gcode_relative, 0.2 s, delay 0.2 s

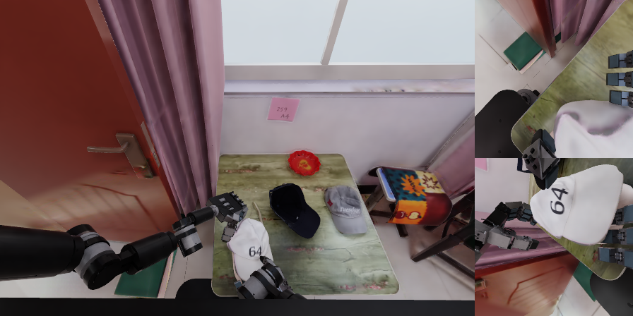R 301 -69 158, 93 35 -11, 31 -59 74, 97, tips -112 -47 142, -146 -156 135, -123 -179 132, -96 -197 128. L 455 52 146, -39 37 -84, 90 -2 -43, 114, tips -111 41 144, -163 176 127, -136 197 129, -110 216 121. Base. Camera 43 -2 1088, 66 1 -75, 1 -100 0

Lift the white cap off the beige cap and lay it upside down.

T1 G91 G1 X3.8 Y0.3 Z1.6 A0.2 B-0.6 C0.0 S96.8
T2 G91 G1 X-1.2 Y0.0 Z-0.7
